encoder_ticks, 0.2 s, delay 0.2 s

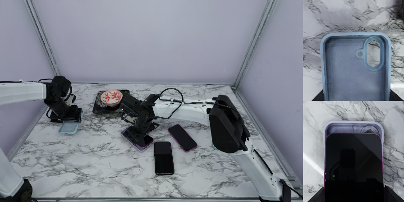R joints 58 138 118 -53 5 11, 296 50 33, 24 20 -95, 72 -69 4, 72. L joints -6 99 65 -40 -1 -7, 365 365 58, 30 0 -96, 3 -100 1, 75. Camera -180 -1 645, 76 -1 -65, 0 -100 1
2712,3614,3387,1445,2108,2170,72,1982,3171,2791,1590,2034,1963,75

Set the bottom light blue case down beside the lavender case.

2712,3614,3387,1445,2108,2170,61,1976,3161,2790,1605,2021,1954,65
